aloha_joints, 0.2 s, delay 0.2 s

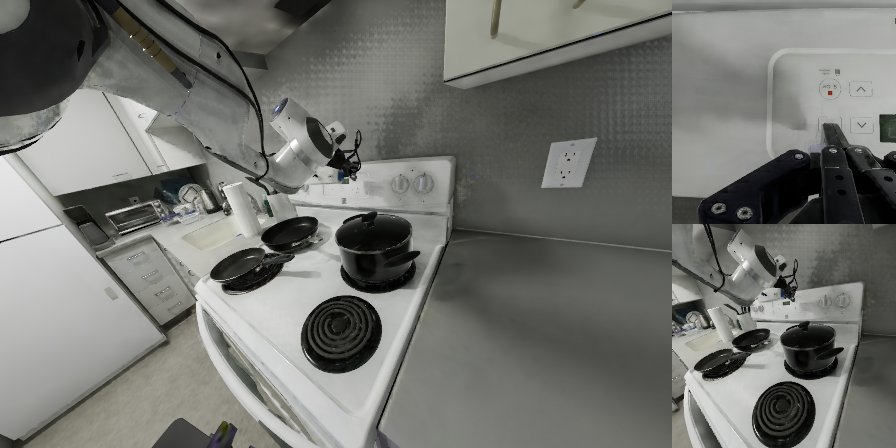R joints -1 23 -3 -95 -32 164 39, 827 -51 251, 71 -21 -67, 28 96 0, 0. Camera 160 -277 401, 81 42 -41, 36 -91 -21
[-0.026, 0.398, -0.044, -1.664, -0.561, 2.856, 0.682, 0.00]

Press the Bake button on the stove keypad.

[-0.020, 0.431, -0.053, -1.654, -0.579, 2.875, 0.706, 0.00]
